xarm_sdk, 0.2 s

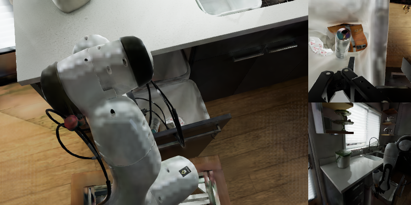R 364 68 -222, -13 -15 -98, -15 98 -13, 72. Camera -47 -1 855, 41 -5 -91, -13 -99 0
arm.set_servo_cartesian([363.9, 68.1, -221.7, -172.2, -8.9, -172.8])
arm.set_gripper_position(725)

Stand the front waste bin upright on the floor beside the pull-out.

arm.set_servo_cartesian([363.5, 64.5, -257.8, -172.1, -8.3, -172.7])
arm.set_gripper_position(729)
